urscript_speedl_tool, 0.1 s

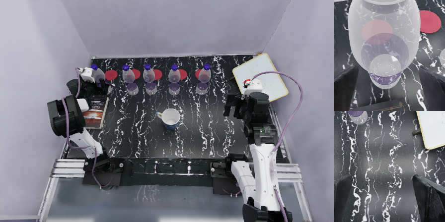R 284 710 424, 3 51 86, 100 0 -3, 91. L -404 850 670, 25 25 93, 97 -3 -25, 90. Camera 958, -3 87 49, 100 3 0

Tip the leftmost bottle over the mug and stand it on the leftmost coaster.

speedl(in_tool([0.000, 0.000, 0.000, 0.00, 0.00, 0.00]), a=5) # right
rq_move(0) # right
speedl(in_tool([-0.003, -0.001, 0.023, -0.04, -0.01, 0.01]), a=5) # left
rq_move(0) # left
